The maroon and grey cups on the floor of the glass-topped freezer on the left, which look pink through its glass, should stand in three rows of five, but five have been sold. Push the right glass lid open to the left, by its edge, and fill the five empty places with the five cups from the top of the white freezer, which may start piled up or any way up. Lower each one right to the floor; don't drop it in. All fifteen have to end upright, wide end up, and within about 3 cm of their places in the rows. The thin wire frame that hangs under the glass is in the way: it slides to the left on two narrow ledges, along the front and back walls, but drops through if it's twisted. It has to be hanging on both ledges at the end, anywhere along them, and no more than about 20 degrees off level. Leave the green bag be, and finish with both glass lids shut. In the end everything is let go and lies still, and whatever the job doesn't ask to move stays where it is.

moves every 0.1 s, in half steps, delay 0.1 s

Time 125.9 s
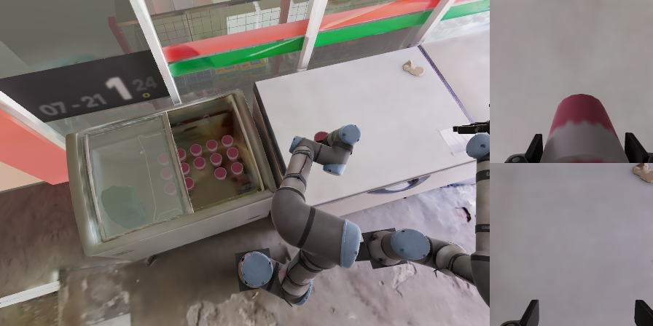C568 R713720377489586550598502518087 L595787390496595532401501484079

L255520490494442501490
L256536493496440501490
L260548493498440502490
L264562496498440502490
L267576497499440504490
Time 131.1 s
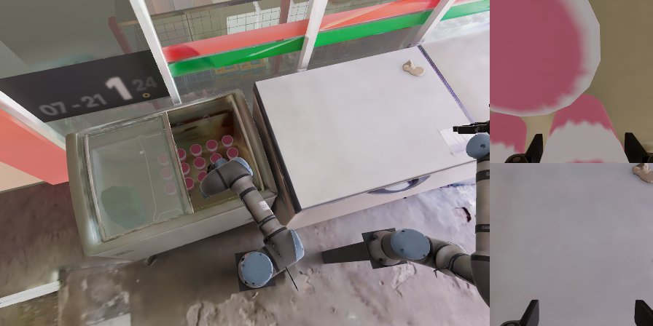C568 R713720377489586550598502518087 L434944403456590502496500400079

L500508500
L500508502
L500508500
L500510502
L500510500
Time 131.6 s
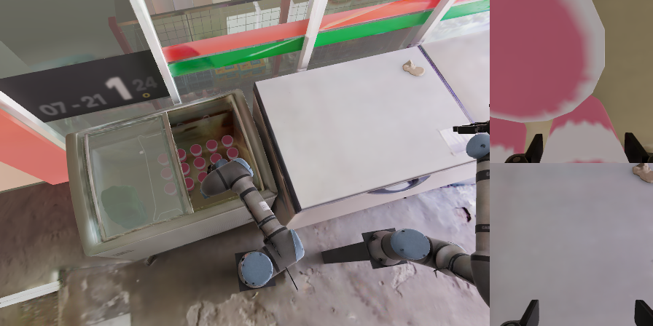C568 R713720377489586550598502518087 L434945403455590502496501400079

L500510500
L500510500
L500510500
L500510500
L500510500
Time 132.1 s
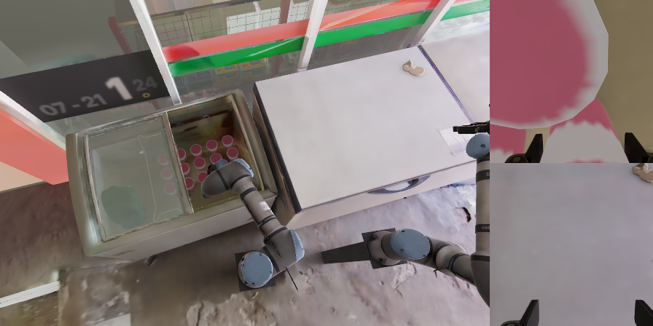C568 R713720377489586550598502518087 L434946404455589502496501400079

L500500500
L500500500
L500498498
L500496498
L498494498
L498494498
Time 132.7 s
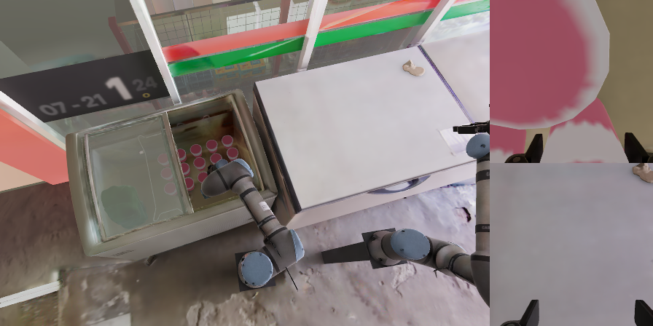C568 R713720377489586550598502518087 L434946403455589502496501400079

L496496499
L496496501500500500514
L495498503500500502509
L495498503500500502509
L495498503500500502509
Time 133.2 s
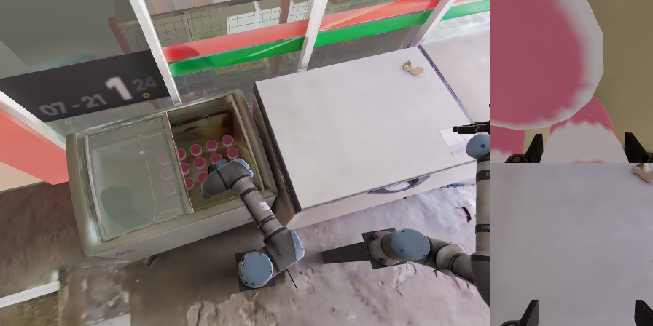C568 R713720377489586550598502518087 L434946403455589502496500400079

L498498502500500500509
hold
hold
hold
L515482499
L529464498
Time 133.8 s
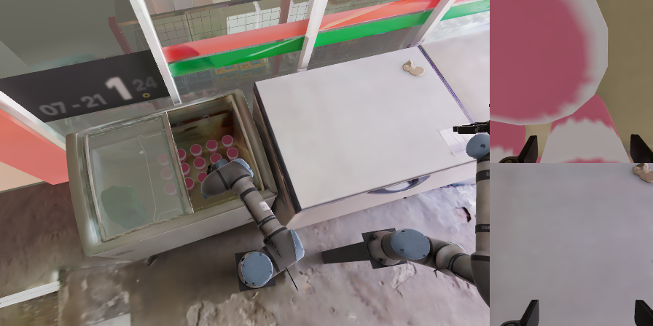C568 R713720377489586550598502518087 L434946403455589502496500400087

L542434495502496498500
L550412494504492499500
L540376484513478495500
L528346473521464490500
L518316465528450485460
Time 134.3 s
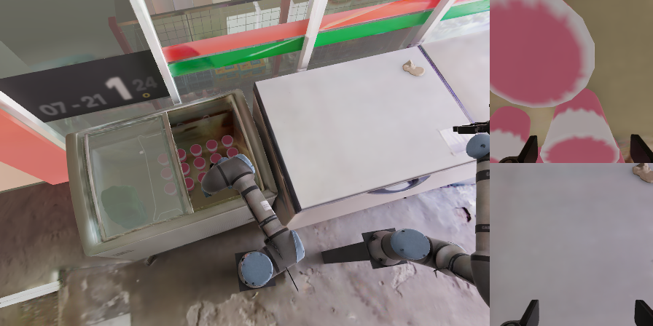C568 R713720377489586550598502518087 L439934402456590502502503400087

L509294457532440482460
L502278451537432479460
L501270447538430477490
L499266447540428478460
L500264445540428478460
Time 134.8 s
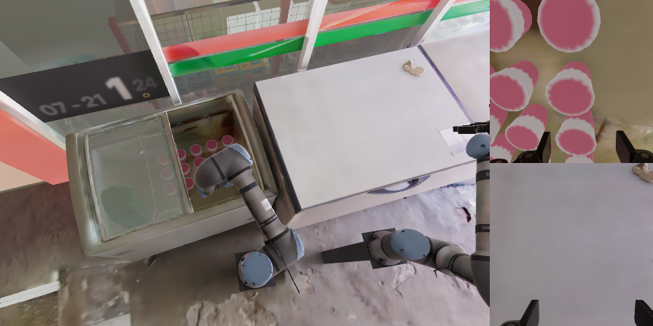C568 R713720377489586550598502518087 L440902396465593506535519408050

L500264445540426478460
L500264445540426478460
L500264445540426478460
L500264445540426478466
L498266444540426476481
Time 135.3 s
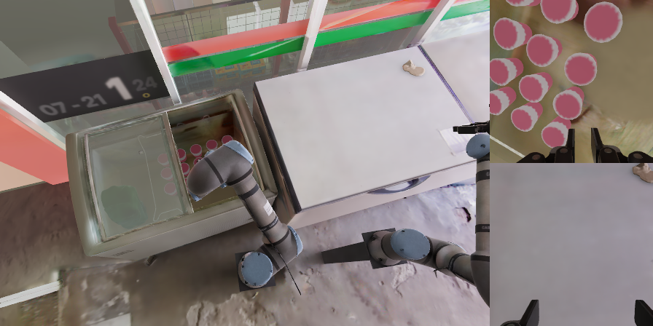C568 R713720377489586550598502518087 L440870389471595512565529430014

L494268441540426476491
L456310419539420472494
L418354396540414468500
L385404369539406459500
L362440352538400455500
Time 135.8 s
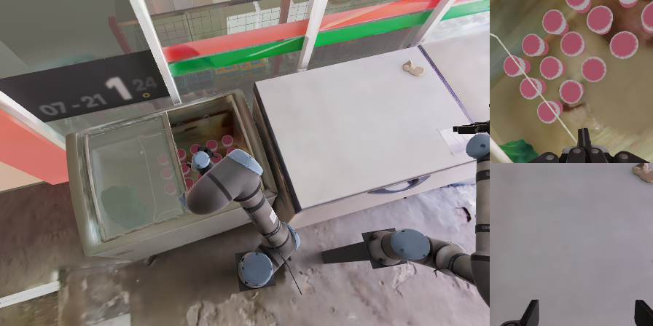C568 R713720377489586550598502518087 L434837377478595523592527473000

L366466351534404454500
L374482354530408453500
L402512383524428462500
L428536409518444471500
L453550441512464482500
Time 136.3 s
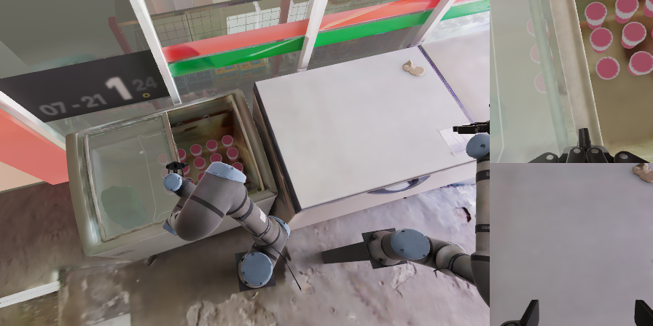C568 R713720377489586550598502518087 L416833358487595530598508517000

L473558464506478489500
L486546481503488495500
L494532490503494497500
L497520495
L501512496
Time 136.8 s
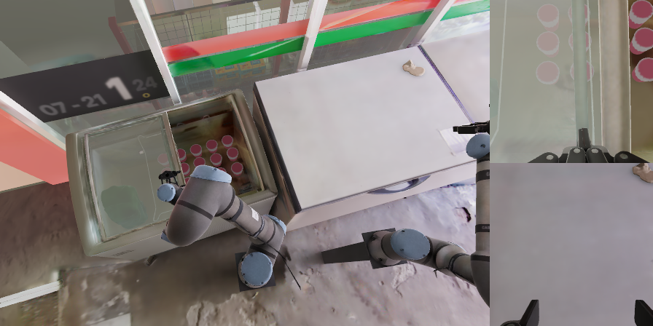C568 R713720377489586550598502518087 L412840352489594532596501530000

L500506498
L500504498
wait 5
L500502500
hold
L500504500
L500504500
L500506500
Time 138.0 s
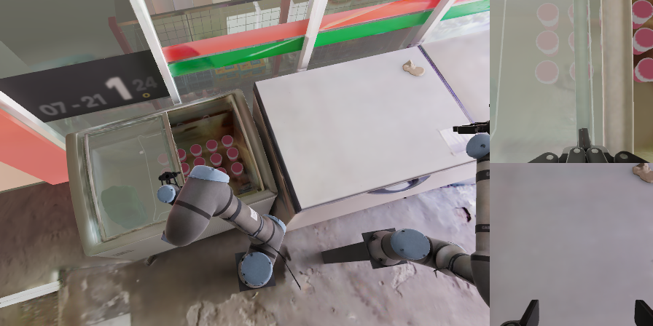C568 R713720377489586550598502518087 L412841352489594533595500530000

L500506500
L500506500
L500506500
L500504500
L500504500
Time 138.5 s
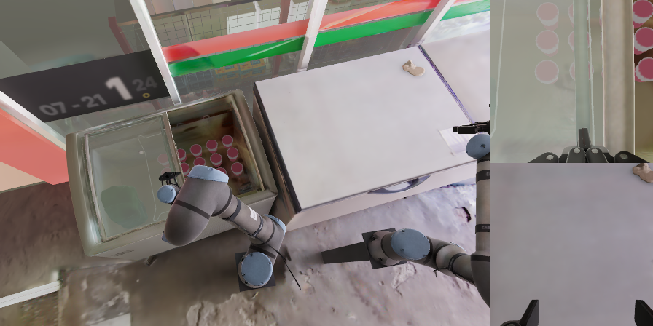C568 R713720377489586550598502518087 L412842352489594533595501530000

L500500500
hold
L500498498
L502496498
L502496498
L502496498
L500496498
L500496500
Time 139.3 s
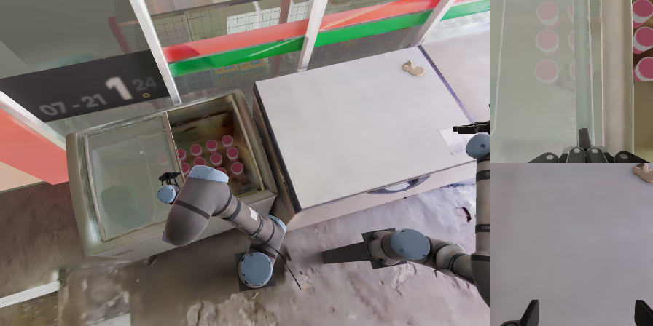C568 R713720377489586550598502518087 L412842351489594532595500530000

L500496500
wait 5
L503502503
L507502504
L511504506
L514504509
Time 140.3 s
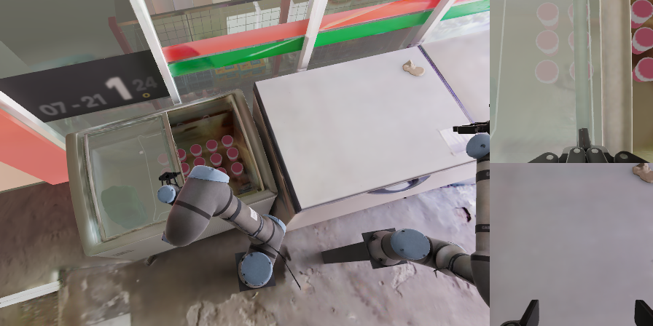C568 R713720377489586550598502518087 L412841351489594533595500530000

L517504508
L521504509
L523504509
L523504507
L534502511
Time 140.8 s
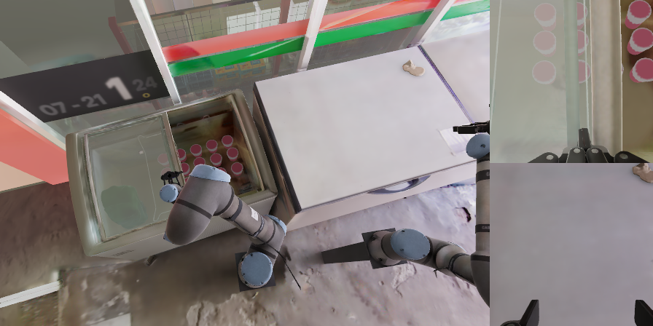C568 R713720377489586550598502518087 L415842353489594533595500530000

L546502514
L580502525
L607502533
L636502542
L655502548
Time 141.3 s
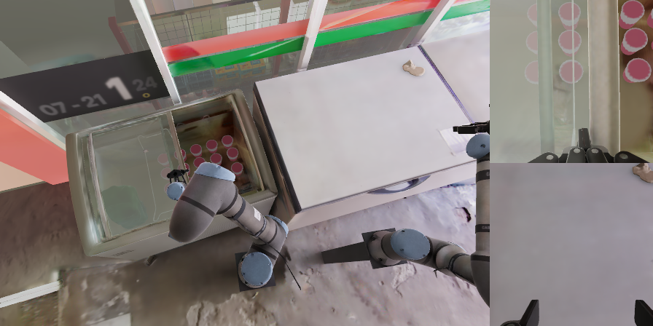C568 R713720377489586550598502518087 L425842356489594533595501530000

L667502552
L675502554
L677502554
L679502553
L679502553
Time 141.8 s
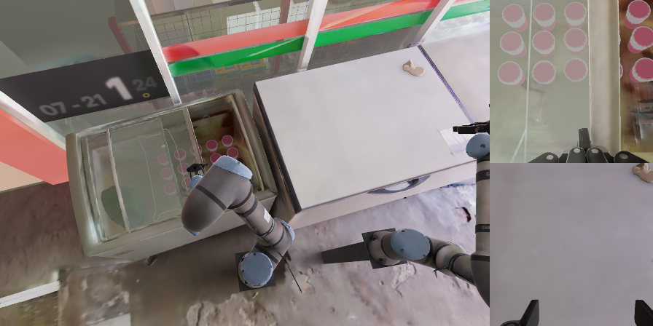C568 R713720377489586550598502518087 L450842364489594532595501530000

L679502553
L679502553
L679502553
L681502553
L681502553
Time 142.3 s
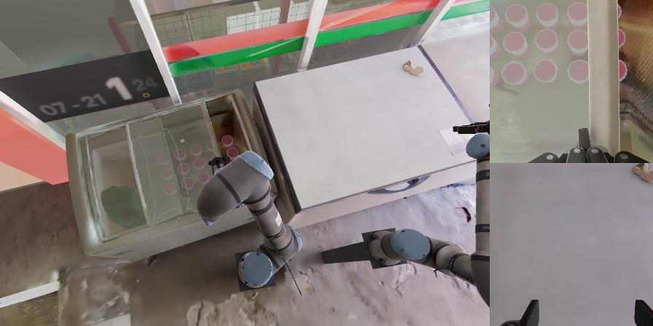C568 R713720377489586550598502518087 L476842372489594533595501530000

L677502552
L673502552
L652502545
L633502539
L606502531
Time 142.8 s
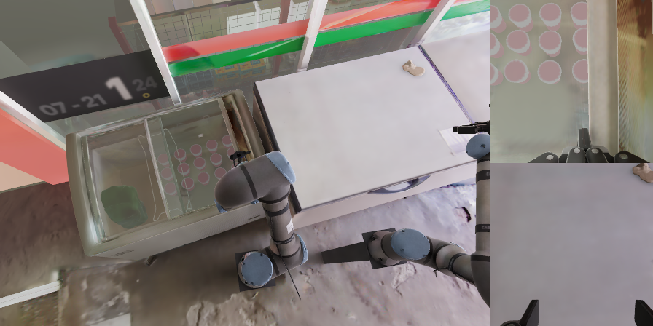C568 R713720377489586550598502518087 L501842380489594533595501530000

L585504524
L558504517
L537504510
L522504505
L512504503
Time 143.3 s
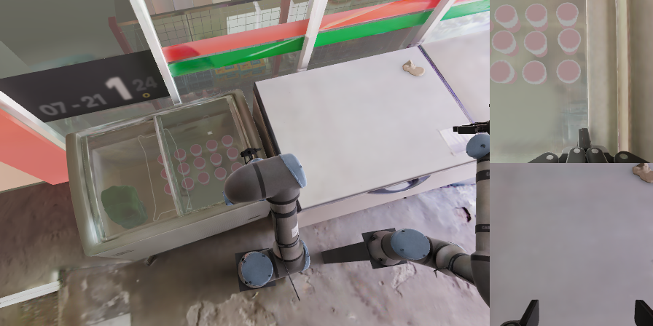C568 R713720377489586550598502518087 L511842383489594533595501530000

L506504499
L504504499
L502504498
L502504498
L508504500
L512504503
L512504503
L510504502
L502484498
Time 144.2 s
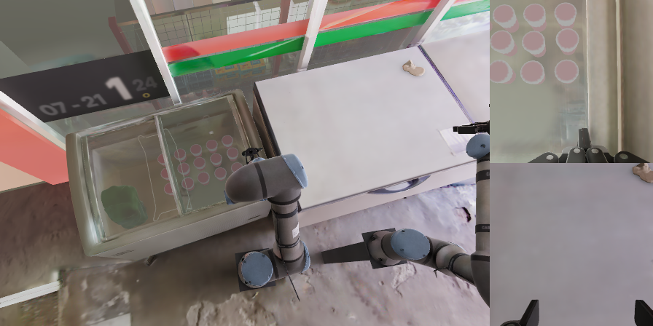C568 R713720377489586550598502518087 L512842383489594533595501530000

L497464497
L491426494498500500540
L486394491500500500540
L483364486500500500540
L483344482500500500540
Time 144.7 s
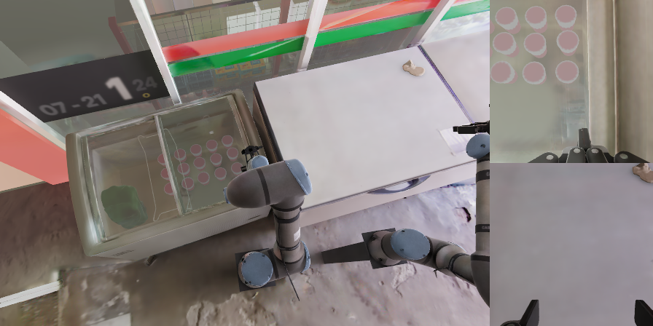C568 R713720377489586550598502518087 L511832383489594532595501530008

L484348480500500500540
L486356481500500500540
L489384483500500500540
L492408488500500500540
L495440493500500500540
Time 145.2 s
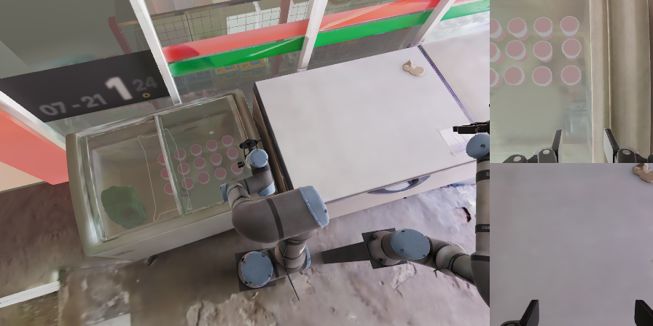C568 R713720377489586550598502518087 L509812380489594532595500530054

L497464495500500500534
L498480498500500500519
L498490500500500500509
L498494502500500500506
hold
